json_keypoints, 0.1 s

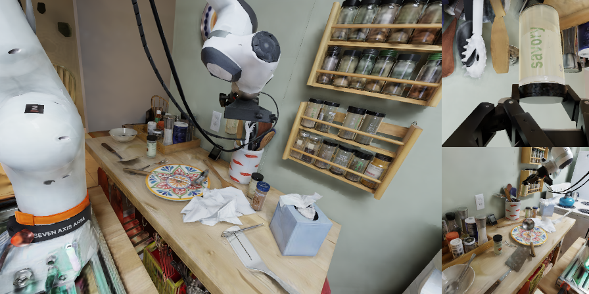R 544 16 343, 56 62 -55, -76 64 -6, 50. Camera -8 -447 465, 69 62 -37, 71 -68 18
{"arm": {"points": [476.6, -58.6, 408.7, 570.7, -6.9, 344.7, 517.0, 38.1, 340.7]}}

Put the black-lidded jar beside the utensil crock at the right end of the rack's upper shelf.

{"arm": {"points": [461.2, -132.0, 426.2, 550.7, -76.2, 367.0, 530.7, -53.9, 365.3]}}
